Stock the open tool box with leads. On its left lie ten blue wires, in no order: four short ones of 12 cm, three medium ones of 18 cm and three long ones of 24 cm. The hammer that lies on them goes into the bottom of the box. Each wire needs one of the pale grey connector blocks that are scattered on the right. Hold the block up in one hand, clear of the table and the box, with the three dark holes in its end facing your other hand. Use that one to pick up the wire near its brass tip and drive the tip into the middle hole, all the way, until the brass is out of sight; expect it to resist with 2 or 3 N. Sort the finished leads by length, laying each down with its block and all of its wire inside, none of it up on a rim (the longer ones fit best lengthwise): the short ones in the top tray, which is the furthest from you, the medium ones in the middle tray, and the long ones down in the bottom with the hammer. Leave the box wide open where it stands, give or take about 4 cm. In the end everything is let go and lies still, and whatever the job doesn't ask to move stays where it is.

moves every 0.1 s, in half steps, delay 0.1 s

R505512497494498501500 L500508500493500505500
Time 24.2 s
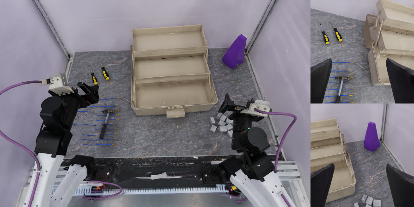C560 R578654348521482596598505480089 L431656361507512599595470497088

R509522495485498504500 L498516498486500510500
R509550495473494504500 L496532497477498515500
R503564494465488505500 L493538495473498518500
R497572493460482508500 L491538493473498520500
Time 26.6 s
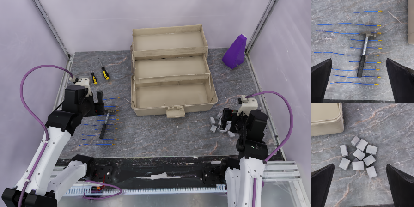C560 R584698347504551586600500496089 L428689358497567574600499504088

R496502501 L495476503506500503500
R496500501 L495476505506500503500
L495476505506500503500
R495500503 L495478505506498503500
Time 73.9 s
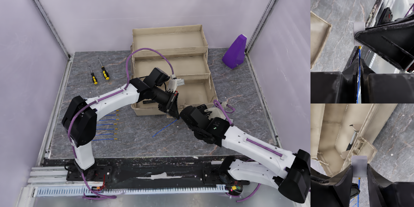C560 R535696353508560580546569444024 L525696347579559483541429444001

R488494500499496506490 L513492518507498497500
R490494500501498506490 L513492518507498497500
R490494500501498506490 L513494518507498497500
R490496500501498506490 L511494518507498497500
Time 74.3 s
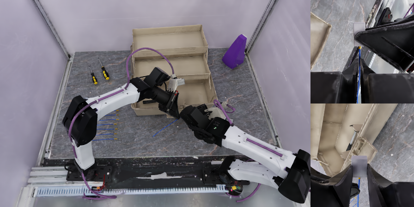C560 R535696353507560580546569444024 L525696348579559483541428444001

R492496501 L508496513507498497500
R496496501 L505496509505498497500
R496496501 L505496509505498497500
R496496501 L505496509505498497500
R496496501 L505496507
R496498501 L505496507
R496498501 L505496507
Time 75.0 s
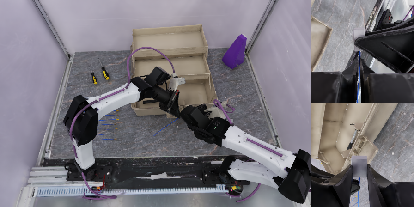C560 R535696353507560580546569444024 L526696349579559484541429443001

R494498501 L503496505
R494500499 L503496505
R494500499 L503498505
R494500499 L501498504
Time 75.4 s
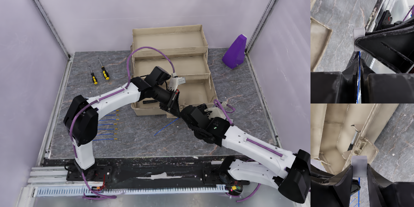C560 R535695353507559580545570444024 L526695349580558484541429443001

R494500499 L502498502
R492500499 L502498502
R492500499 L502498502
R492500499
R492500497
R492500499
R492500499
R492502497
R492500499 L502498502502500498521
R492500499 L502498502502500498521
R494502497 L502498502502500498518
R504506499 L496500487496504501500
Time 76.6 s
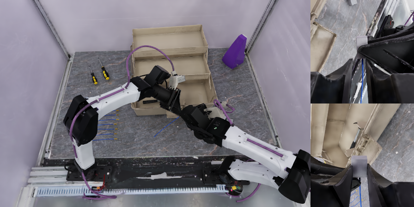C560 R534694353505559581544571445024 L526695352581558489542431441020

R505508497 L496500487494504501500
R505508497 L496500487494504501500
R505508497 L496500487496504501500
R505508497 L486484496496504499500
R505508497 L477468505498504498500
R505508497 L451462505500506498500
R507508497 L425454503502508500500
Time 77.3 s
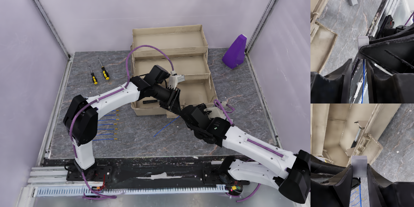C560 R533694353504559581543572446024 L526695352581558488542430442021

R510508498497500493490 L426460497504508501500
R516506502499504492490 L414484479507510507500
R521504507501506492490 L410512456508514511500
R523504508502508490490 L401542444507516519500
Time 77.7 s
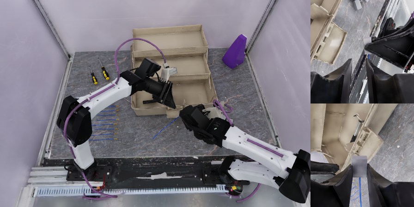C560 R531695352500561579544571445024 L518689358582556494540434436021

R525496520496510487490 L390562439509518522500
R529488533490514484490 L387564446515518523500
R528480539488514484490 L390560451517518523500
R527470551481516481490 L392556451519518521500
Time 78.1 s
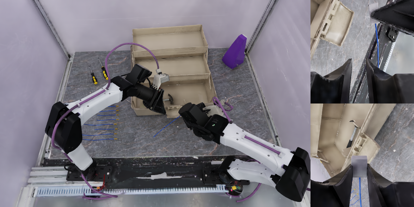C560 R534695355506563577545567441024 L507694353580560494538442428021

R530470557471518477490 L392556451519520521500
R534474568469520479490 L387564448519520523500
R538482571470520481490 L385566448519522523500
R540488557472518486490 L389564446519522523500
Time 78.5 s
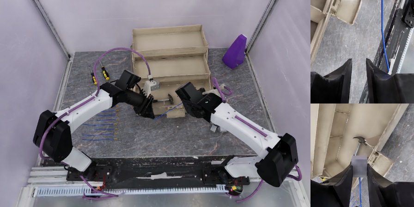C560 R537690367521569569542557430024 L495699351577564499535456418021

R536486558477516490490 L391564445516522525500
R533484564483516495490 L393564443514522524500
R531486563486514498490 L396562441512522524500
R530486567490516500490 L404560443509522524496
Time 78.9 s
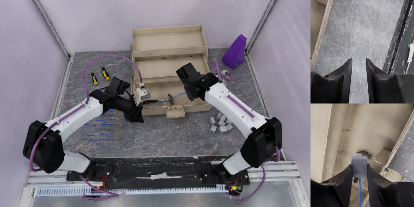C560 R542687379531574559536549420024 L483704349574568504531471409021

R528484571493516503490 L412556442505520521500
R526482569495516503490 L422554441501518520500
R527482573497518506490 L422554439499518520500
R527484573499518506490 L425554438497518520500
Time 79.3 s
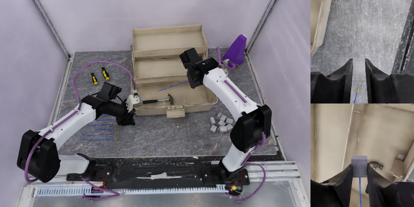C560 R547685392536575555528547416024 L474708347571570508526484405018

R525484573501520508490 L427552438497516520500
R525486573501520508490 L427554434495516519500
R525484575500522510490 L427554432495518519500
R526484571500522510490 L429552432495518519500
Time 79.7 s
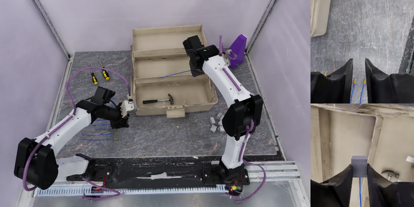C560 R550683405539575552519549415024 L466711346568573511522494403018

R528502569497522508490 L426554430495518519500
R528520565493522507490 L422558427495520519500
R521526546491516505490 L432552429491518517500
R514554524484512502490 L436552429491520517500
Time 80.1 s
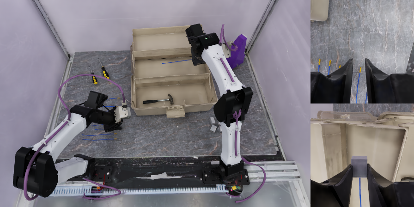C560 R554682419542576550510551415024 L458715345565575515518504402018

R508572503478508499490 L438552428491522517500
R503558496482506499490 L446550427490518515500
R500554498486504500490 L448546427490518513500
R500548498488504500490 L454544428490520513500
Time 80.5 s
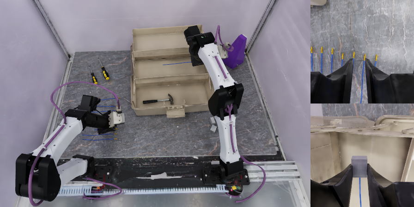C560 R555692422545579542508543410024 L450718344561577518512513402018

R500532498492504501490 L452542430488518510500
R500532500492504501490 L456544429488518510500
R500524498494504501514 L469540426483518507500
R500512498 L483536427479516505500
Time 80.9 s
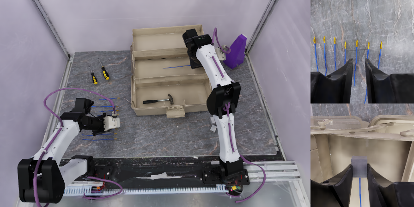C560 R555698422546580538509538408024 L443720344558578522507522403018

R503490492501504504506 L493532428475512502500
R504478488503504505495 L497530427473508502500
R505448483511504506495 L499530427472506500500
R507418479517504507500 L501530427470504499500
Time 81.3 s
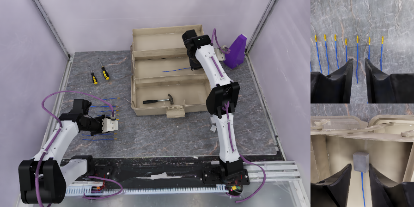C560 R555699422546581537509537408031 L442720344558579522502525403018

R507402481523504510500 L501530427470504499500
R511386467533504507500 L500526431470502499500
R516396446536502503500 L501518443476502498500
R518420448532502503500 L500510458482500499500
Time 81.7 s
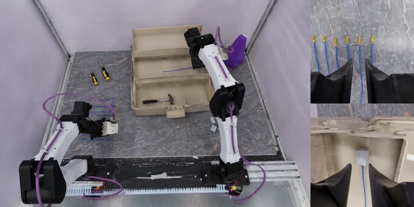C560 R556692418545579541509542409031 L442723340558580516501519402018

R520434450536502500500 L503506470486500498500
R519456452537502496500 L503502480490500498500
R524488437532500491500 L504500488494500499500
R524488435532500491500 L503500494
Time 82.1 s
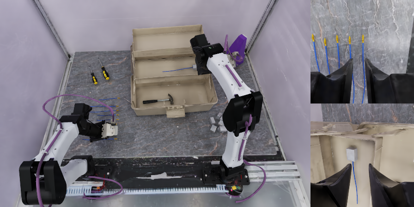C560 R560687406545575548508550414031 L441724336557581512501514401018

R526480439536500491500
R529476442536500491500
R532484438534502491500
R532490436530502490500
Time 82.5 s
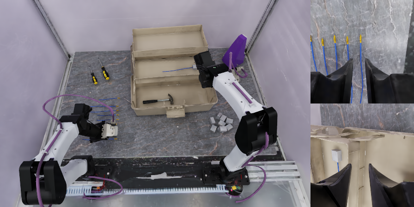C560 R564690391547568556511558419031 L441724335558581511501513401018

R532496436526502492500
R534502434519502493500
R537508433515502496500
R535516431509500497500
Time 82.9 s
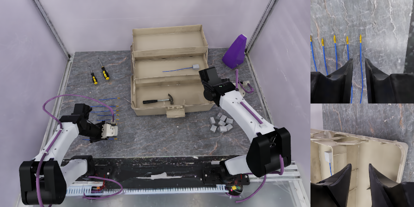C560 R568692381549564560512563423031 L441724335558581511501513401018

R537524429502500500500
R539530429494502501500
R537538429489502504500
R532550426476498510500
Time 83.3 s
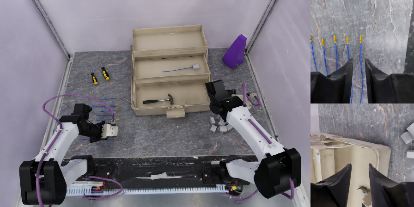C560 R573695370549563560511564424031 L441724335558581511501513401018

R529564419465496515500
R524570423455494519504
R517576426448492522500
R510570433445488526505
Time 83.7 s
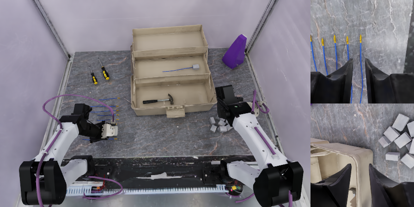C560 R580701362546572551505555417032 L441724335558581511501513401018

R505564440447486528500
R498556447453486527500
R493540456462486524500
R489528466472486522500
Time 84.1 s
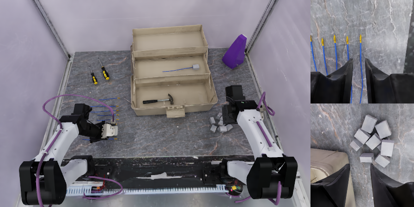C560 R583711354537587532502533406036 L441724335558581511501513401018

R492518472477488519500
R493512481484492514500
R493508483486492512500
R494508487488494510500
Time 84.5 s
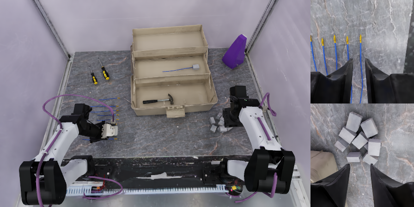C560 R583715350529593522503523403036 L441724335558581511501513401018

R496508485488494510500
R498508486488496510500
R496508485488496510500
R496502489493496509500
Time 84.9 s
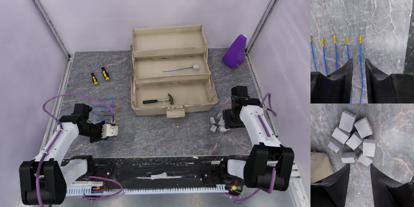C560 R584717348526595518504517402036 L442724335558581511501513401018

R495500493495496505500
R495496495
R494496497
R494496497
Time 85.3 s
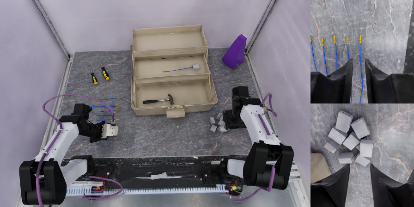C560 R584718347525596516504515401036 L442724335558581511501513401018

R494496497
R494496497
R496496499
R498496500
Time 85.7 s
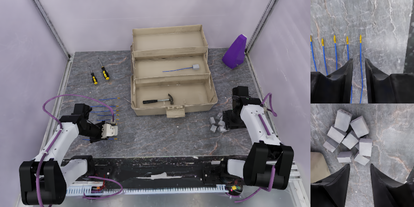C560 R583717347524596516505515401036 L442724335558581511501513401018

hold
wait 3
R502508500498502500500 L500508502496500499500
R502518498494502499500 L500516502492500499500
R505534495488502498500 L500532502486502500500
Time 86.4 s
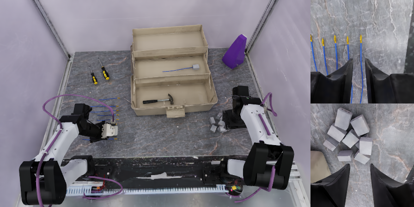C560 R583717347523596515505514401036 L442724336558581511501512401018

R507548493484502498500 L499544504484502500500
R509548495486502496500 L501542506486502500500
R511546496489502494500 L501536508490502500500
R511534496495502495500 L501520508
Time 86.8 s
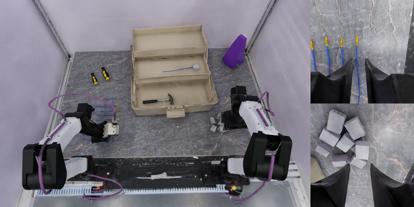C560 R583722347522597508505507400036 L442731335558581502501502400018

R509526493497502493500 L499510506
R510520489497502493500 L499504504
R510520487497502493500
R510520487497502493500 L500504498
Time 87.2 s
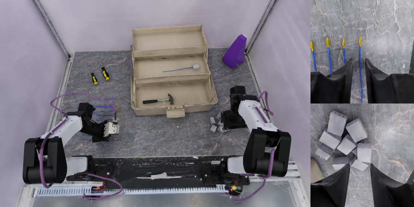C560 R583723347522597508505507400036 L442732337558581503501502400018

R510520487497502493500 L498504498
R508520489495502495500 L499508496
R507516495494502497500 L498510498496502499500
R504520499494502499500 L500510498
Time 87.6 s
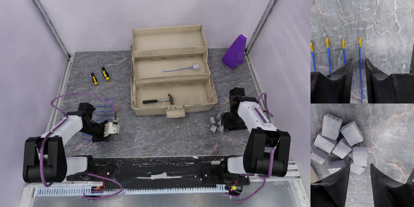C560 R584725346524597506505505400036 L442733336558581502501501400018

R502526500492502499500 L500510500496502499500
R502524500492502499500 L500508502
R502522500492502499500 L500508502
R502516498 L500508502498502500500
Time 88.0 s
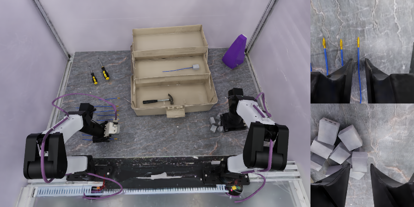C560 R584729346524597502505501400036 L442734336558581500501499400018

R502510500 L500510502
R502506500498502500465 L500510502498504502483
R500504498498502500465 L498508502500504502483
R501504496498502500477 L498508498499504504490
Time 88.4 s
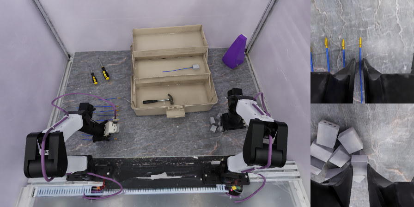C560 R584730346524597501505500400024 L442734337559580500503498400006

R501502496498502500478 L494502497499504504500
R501502496498502500478 L494502499501504504500
R501502496 L494502497
R501502496 L494502499
L494502499
R500492498502502500490 L494490499505504505500
R500480498506502499490 L494478499510504503500
R500454498516502498490 L494452499519504505500
R500430500525502498490 L495430495526504504500
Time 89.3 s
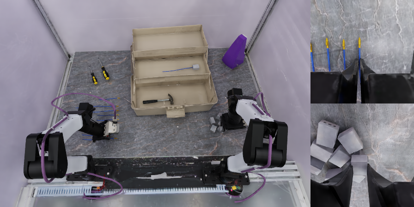C560 R584730346524597501505500400024 L442732337559580502502501400001

R500428498525500498490 L495436493521502505500
R499440494518500499490 L495450493514502504500
R499468494508500499490 L495472495503502505500
R499482494 L494480499
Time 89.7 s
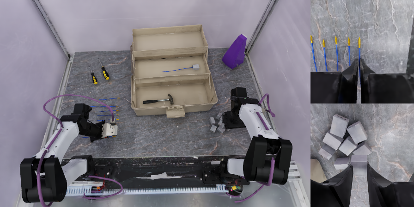C560 R584721347526596513505512401024 L442725336559580511501512401001

R500484498 L495484505
R500484500 L495484509505502505500
R500484502 L494484511506502503500
R500484502 L494484511506502503500
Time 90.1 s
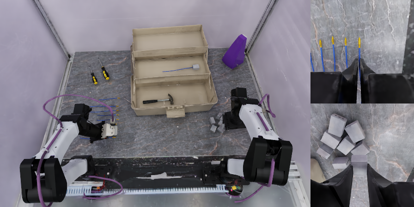C560 R584721346526596512505511401024 L442725335559580509501511401001

R499486504 L494486511506500503500
R499488504 L495490505
R501490506 L496496501
R501494506
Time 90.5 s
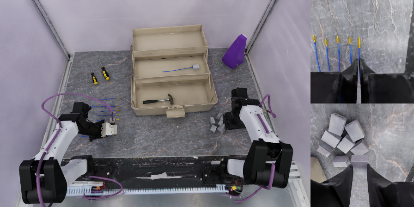C560 R584720345526596513505512401024 L442723336559580511500513401001

R501494506
R501494508
R501496506
hold
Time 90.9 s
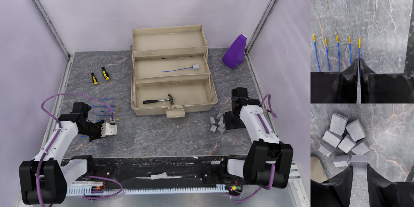C560 R584719346526596513505513401024 L441722336558581511500513401001

hold
hold
R476496498503492507490 L528488504493496495500
R456492499506486511490 L556476507485490490500
R448490498508482513490 L566472508482486487500
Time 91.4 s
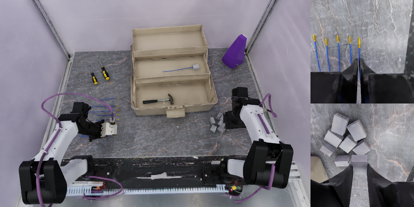C560 R584719346526596514505513401024 L443722336558581510500512401001

R436488498511480518490 L574470505476478484500
R432490498513480520490 L578468506468470483500
R426490497515478521490 L588464505465468480500
R421490498517476521490 L596458505463466480500
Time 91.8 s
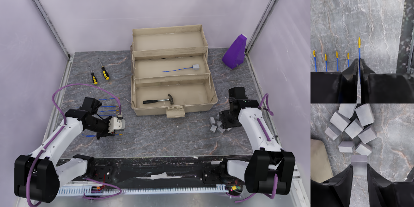C560 R577715347519595523513521403024 L453718336561579504504501400001

R421492498517476521490 L596456505463464480500
R421492502517478521490 L598454505463464478500
R422490506519478521490 L600454505461466478500
R422488506519478521490 L600454505461466478500
